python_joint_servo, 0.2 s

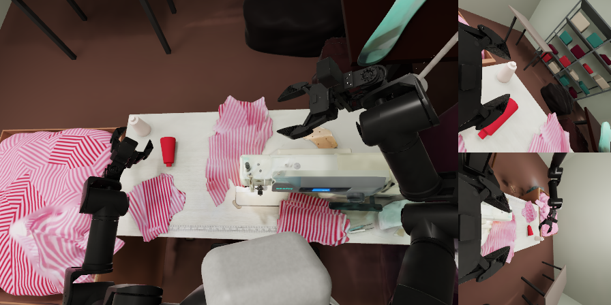R joints -55 -33 28 -105 -15 57 80, 499 -43 396, 4 82 -57, 100 -5 0, 92. L joints 3 44 8 -99 2 27 -22, 567 479 160, 86 -3 -50, -33 -79 -52, 92. Camera 150 -9 1072, 34 13 -93, 3 -99 -13
right.servo_j([-0.967, -0.573, 0.492, -1.836, -0.255, 0.992, 1.399])
right.gripper.move(0.092)
left.servo_j([0.056, 0.769, 0.135, -1.724, 0.042, 0.466, -0.384])
left.gripper.move(0.092)

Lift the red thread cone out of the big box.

left.servo_j([0.094, 0.896, 0.087, -1.704, -0.030, 0.332, -0.460])
